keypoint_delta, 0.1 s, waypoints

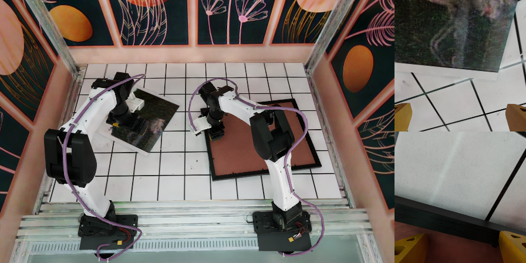R 51 922 531, -18 98 -2, -46 -7 88, 60. L -252 823 488, 1 100 5, 93 1 -36, 78. Camera 948, 0 87 50, 100 0 0

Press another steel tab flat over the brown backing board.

R506512491491496487528506511 L500500500505500500495501501
